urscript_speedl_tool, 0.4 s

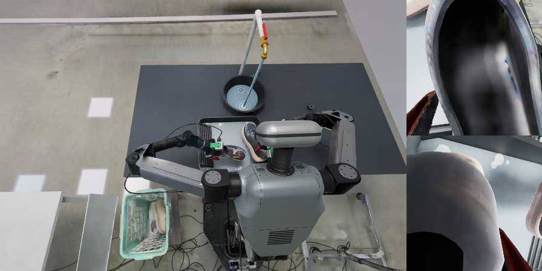R 325 1025 314, -40 89 -24, -89 -43 -13, 10. L 90 1036 292, 68 73 -12, -11 -6 -99, 73. Camera 1166, 0 93 36, 100 0 0

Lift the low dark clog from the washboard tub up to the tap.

speedl(in_tool([0.000, 0.000, 0.000, 0.00, 0.00, 0.00]), a=5) # right
rq_move(255) # right
speedl(in_tool([0.008, -0.008, -0.028, 0.00, 0.06, -0.01]), a=5) # left
rq_move(165) # left
